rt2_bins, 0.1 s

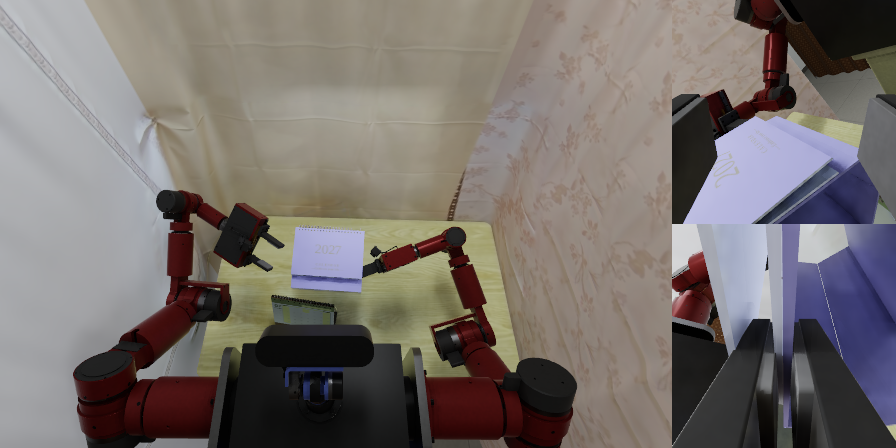R 347 -87 289, -31 94 -16, 39 -3 -92, 4. L 363 144 361, -54 -83 -9, -61 47 -64, 58. Camera -97 -36 1229, 54 1 -84, 0 -100 -1

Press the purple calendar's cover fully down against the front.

0 129 129 127 128 128 128 255 128 128 128 128 128 128 63
